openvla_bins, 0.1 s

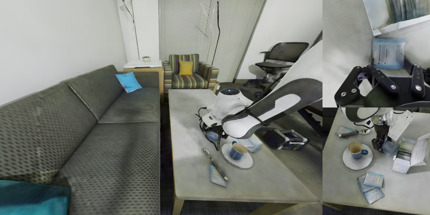R 329 191 646, 10 75 65, 86 27 -44, 72. Camera 521, -2 -84 -54

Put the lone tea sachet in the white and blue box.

128 117 120 128 128 128 177
